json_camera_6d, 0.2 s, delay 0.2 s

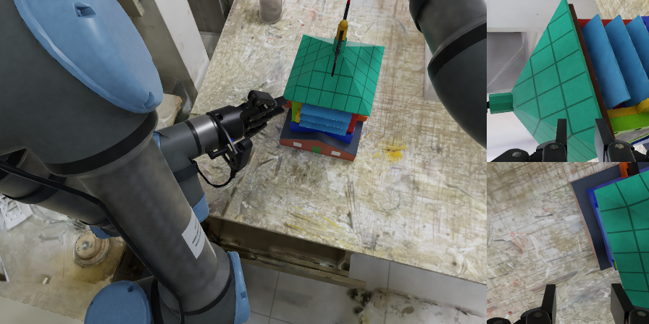R 299 -396 692, 2 42 91, -61 73 -32, 41. L 80 -125 707, 84 -37 39, -15 54 83, 22. Camera 885, -13 -40 -91
{"right": {"position": [0.299, -0.396, 0.692], "rotation": [0.794, 0.547, -0.266, -0.608, 0.726, -0.322], "gripper": 0.041}, "left": {"position": [0.080, -0.125, 0.707], "rotation": [0.516, 0.756, -0.403, -0.149, 0.542, 0.827], "gripper": 0.022}}

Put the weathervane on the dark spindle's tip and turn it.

{"right": {"position": [0.309, -0.402, 0.706], "rotation": [0.847, 0.477, -0.235, -0.532, 0.768, -0.356], "gripper": 0.040}, "left": {"position": [0.080, -0.125, 0.707], "rotation": [0.515, 0.756, -0.403, -0.150, 0.543, 0.827], "gripper": 0.022}}
